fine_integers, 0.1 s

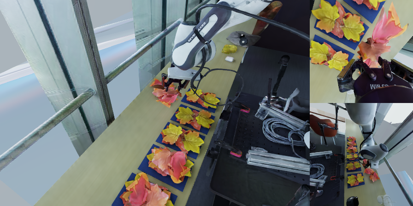R 629 -40 92, 13 6 -99, 83 53 14, 58. Camera 345 637 682, 37 -64 -68, -87 -50 0
62937,-3984,9168,14650,26779,1767,5797

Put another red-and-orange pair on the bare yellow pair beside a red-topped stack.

61511,-958,9195,10945,28298,1510,4027
